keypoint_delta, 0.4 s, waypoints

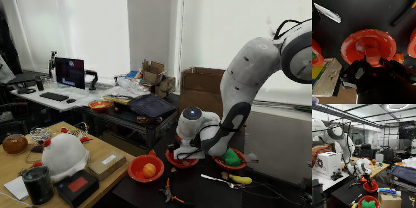R 129 562 693, -4 91 42, -100 -1 -7, 48. Camera 611, 0 37 93, 100 -1 0

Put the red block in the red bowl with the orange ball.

R504452494465500499544501505
